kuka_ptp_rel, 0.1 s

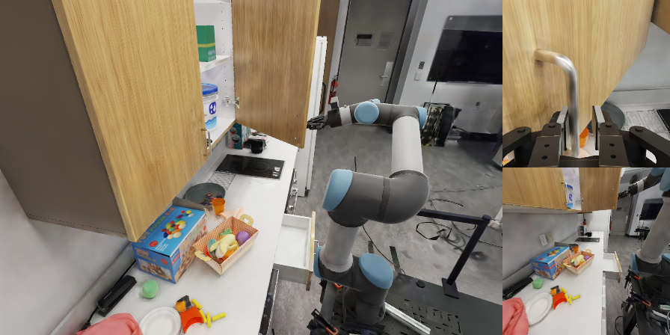R joints -279 -106 89 -60 -21 -104, 312 -391 775, 94 -6 -34, -6 -100 -1, 20. Camera 282 697 1168, 21 -84 -49, -97 -24 0

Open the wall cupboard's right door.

PTP_REL {A1 -0.24, A2 1.48, A3 -1.80, A4 3.06, A5 -0.34, A6 -2.91}
GRIP(20.0)
